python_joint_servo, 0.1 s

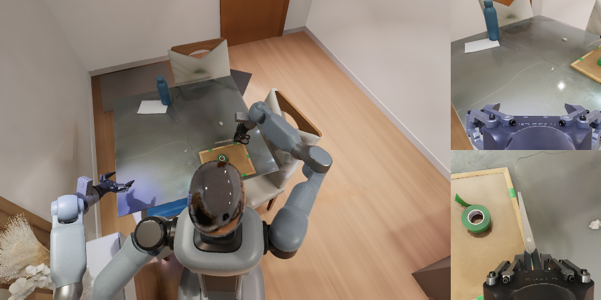R joints 20 62 -49 68 12 -28 -69, 621 -50 83, 12 35 -93, 98 8 16, 26. L joints 131 -52 -111 -122 -51 36 50, 298 459 202, 75 -28 -60, -36 -93 -2, 103. Camera -192 -31 1198, 55 3 -83, 4 -100 0
right.servo_j([0.342, 1.075, -0.860, 1.182, 0.202, -0.485, -1.199])
right.gripper.move(0.026)
left.servo_j([2.280, -0.901, -1.931, -2.136, -0.887, 0.620, 0.879])
left.gripper.move(0.103)

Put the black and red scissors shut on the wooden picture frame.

right.servo_j([0.324, 1.012, -0.855, 1.332, 0.209, -0.554, -1.180])
right.gripper.move(0.000)
